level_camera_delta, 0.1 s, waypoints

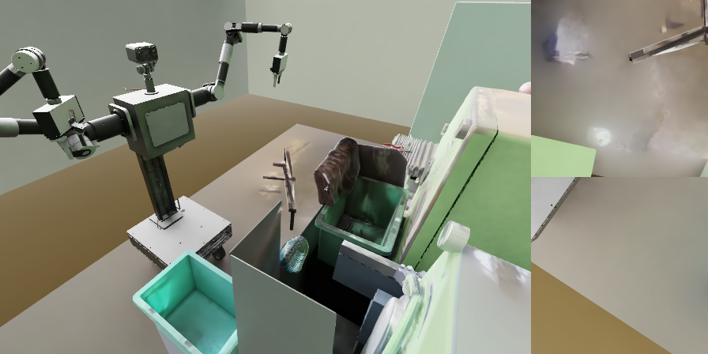R -651 424 791, 0 100 1, 8 1 -100, 82. L 69 422 1645, -13 99 5, 32 0 95, 82. Base. Head 0 4. Camera 930, 0 56 83, 100 0 0

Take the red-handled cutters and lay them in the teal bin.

R500500500500500500500 L500501500500500500500 B514504492
